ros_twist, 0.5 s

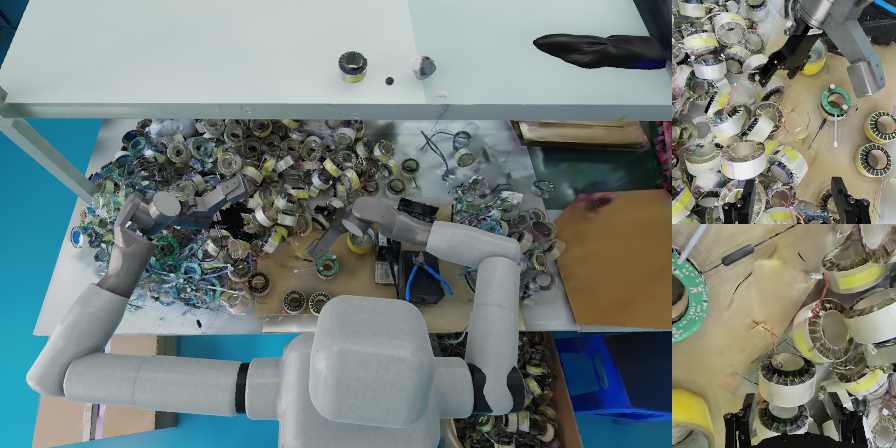R 486 61 80, 36 33 -87, 53 70 48, 69. L 397 252 243, 23 -61 -76, -94 -35 -1, 70. Camera -26 52 1165, 42 -2 -91, 0 -100 2

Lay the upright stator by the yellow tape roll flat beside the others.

right_twist: {linear: {x: 0.008, y: 0.008, z: -0.027}, angular: {x: -0.01, y: -0.02, z: -0.04}}
right_gripper: {position: 0.070}
left_twist: {linear: {x: 0.000, y: 0.000, z: 0.000}, angular: {x: 0.00, y: 0.00, z: 0.00}}
left_gripper: {position: 0.070}
